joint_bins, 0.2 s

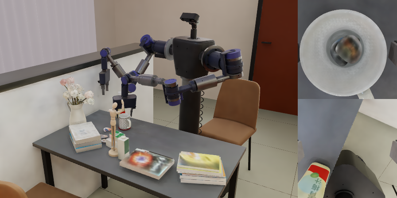R joints 132 -85 -54 -111 -32 143 1, 426 -476 181, 1 -2 -100, -68 -73 1, 90. L joints 12 98 -3 -52 -91 69 38, 448 -133 100, -13 -31 -94, -94 35 1, 90. Camera 1327 1480 891, -53 -78 -34, -83 56 0

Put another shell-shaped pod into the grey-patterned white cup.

128 128 128 128 128 128 128 254 125 127 126 126 127 131 127 255
